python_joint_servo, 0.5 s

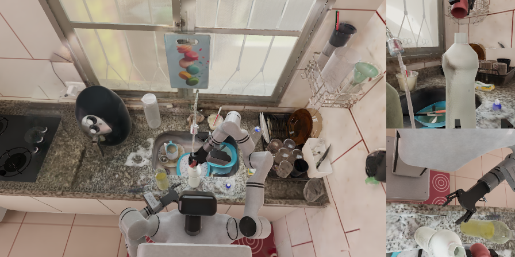R joints 96 78 -90 -57 -78 -118 64, 285 5 295, -16 44 -89, -1 90 44, 29. L joints 56 -129 93 124 84 83 -86, 212 60 106, 62 -76 -17, -78 -63 -2, 63. Camera -151 10 1281, 54 0 -84, 4 -100 2
right.servo_j([1.684, 1.355, -1.579, -0.997, -1.370, -2.052, 1.122])
right.gripper.move(0.029)
left.servo_j([0.986, -2.256, 1.618, 2.162, 1.461, 1.440, -1.506])
left.gripper.move(0.063)

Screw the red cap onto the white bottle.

right.servo_j([2.100, 1.430, -1.962, -0.754, -1.454, -2.132, 1.225])
right.gripper.move(0.015)
left.servo_j([1.083, -2.222, 1.843, 2.091, 1.608, 1.165, -1.423])
left.gripper.move(0.064)
